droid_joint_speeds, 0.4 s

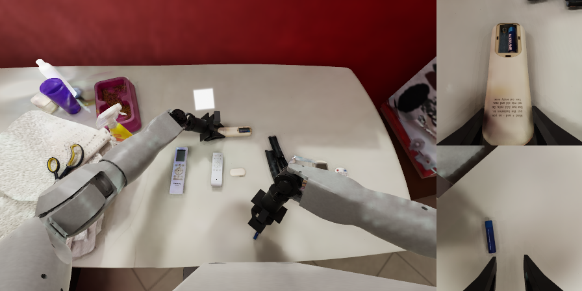R joints -22 -48 69 112 20 -3 73, 246 -71 63, -40 31 -86, 64 77 -3, 25. L joints 36 28 -61 -55 18 -10 51, 608 42 12, 6 -82 -57, -100 -4 -5, 44. Torso joints -178. Base. Head 0 65. Camera 161 58 810, 43 0 -90, 0 -100 0

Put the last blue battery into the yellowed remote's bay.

[0.07, -0.04, 0.12, 0.09, 0.16, 0.07, -0.04, 0.71, 0.00, 0.00, 0.00, 0.00, 0.00, 0.00, 0.00, 1.00, 0.000, 0.000, 0.000, 0.000, 0.00, 0.00]
